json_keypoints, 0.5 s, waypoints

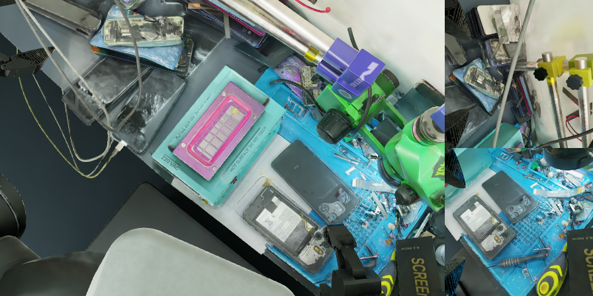R 255 -125 106, 21 40 -89, -70 -57 -42, 92. L 268 450 186, 76 -30 -58, -37 -93 0, 92. Camera 172 15 1073, 12 10 -99, 62 -79 0
{"right": {"points": [229.4, -172.7, 212.8, 294.4, -92.7, 129.4, 215.4, -157.1, 81.9]}, "left": {"points": [176.7, 486.7, 255.2, 246.8, 398.0, 186.1, 288.5, 502.4, 185.9]}}

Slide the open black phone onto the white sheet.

{"right": {"points": [247.3, -137.5, 164.3, 309.3, -64.1, 73.0, 199.3, -79.3, 55.3]}}
